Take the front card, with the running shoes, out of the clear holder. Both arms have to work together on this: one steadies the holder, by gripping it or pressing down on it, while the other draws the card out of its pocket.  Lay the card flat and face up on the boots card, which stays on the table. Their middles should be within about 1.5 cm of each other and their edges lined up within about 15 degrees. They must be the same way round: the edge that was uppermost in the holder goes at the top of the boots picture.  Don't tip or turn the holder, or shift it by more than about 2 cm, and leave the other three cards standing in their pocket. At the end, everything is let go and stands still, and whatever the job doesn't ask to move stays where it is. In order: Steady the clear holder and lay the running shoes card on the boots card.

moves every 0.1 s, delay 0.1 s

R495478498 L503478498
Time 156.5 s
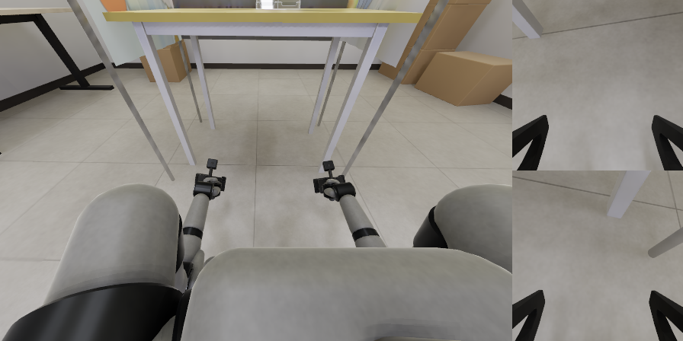C546 R589661383516566573597477499089e576607267 L445659385486564575598521500089e456607267

R493455496500500501500 L508457495499500498500
R490441498501499502500 L509444496
R492444496 L508448495
R493447495500500501500e499500501 L507450493499500499500
R492445496e497499506 L507448494e503498507
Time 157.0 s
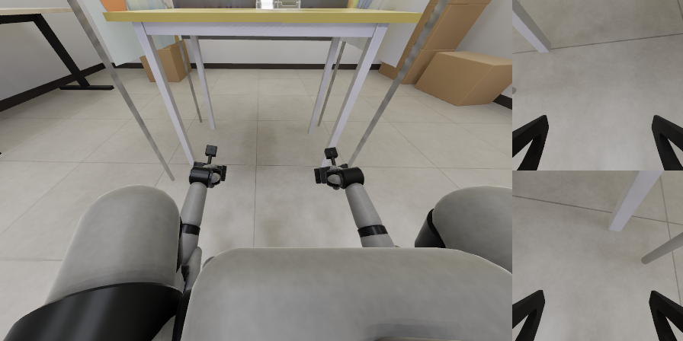C546 R583637380513568572598479502089e578606266 L450635383488566575598518500089e455607267

R491443498501499502500 L506444497e504497512
R491441498 L509446497500500498500
R491442498501499502500 L511444497500500497500
R489442498501499503500 L510444497
R490441498502499503500 L512443498500501498500
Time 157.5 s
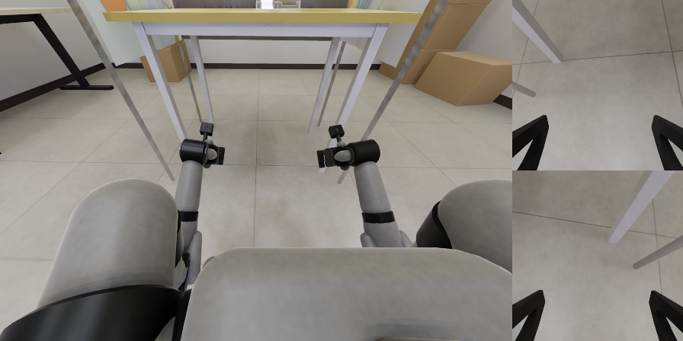C546 R578609378511569571598481503089e578602273 L452608380487566574598518501089e455603273

R488441498502499503500 L512443498
R492442499504499501500 L510442498501501498500
R499461498500501500500 L503463497
R500460498502500500500 L501464496501500500500
R499470497498501500500 L503475496498500499500
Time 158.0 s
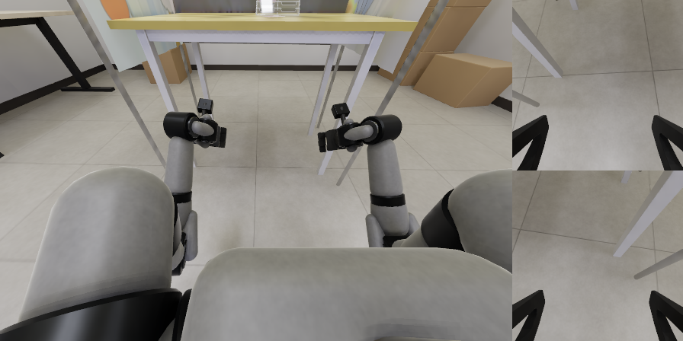C546 R572594378506566575599484506089e580599279 L457592380490564576599515500089e453599281

R496462497502499500500 L506467496500502499500
R498472497500500501500 L505476495496500499500
R500482497497503500500 L504488496496499500500
R497472497500500501500 L505477495498500499500
R495474497497501501500 L507479495497500499500
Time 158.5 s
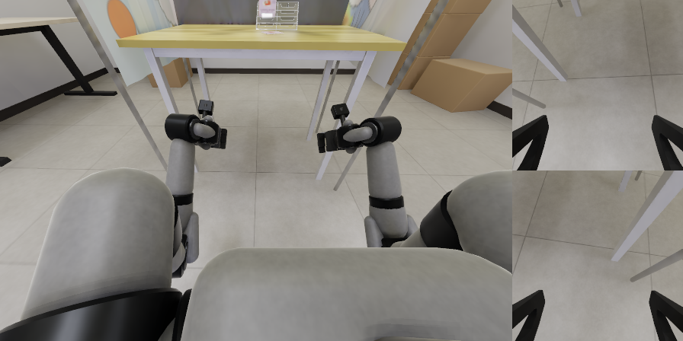C546 R571596376506567574599485506089e579600278 L457594379490565576599515500089e454600280

R494462498502498501500 L507465497501502499500
R496470498500500501500 L506473496497500499500
R498482498497502500500 L505485497496500499500
R495471498500500501500 L507476497498501498500
R497474497497501501500 L506479496497500499500
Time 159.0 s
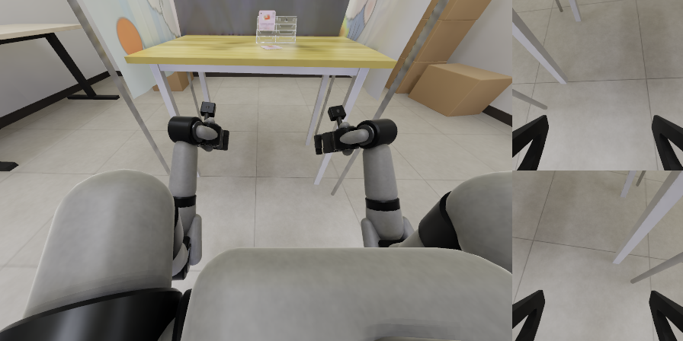C546 R568597376505567575599486507089e578601278 L459595379491565576599514500089e456601279

R495461499502499501500 L507465498501501499500
R496470500500500501500 L507475497497500498500
R497482499497502500500 L504486497496500499500
R495471499500500501500 L506475497499501499500
R497473498498501501500 L506478497497500499500
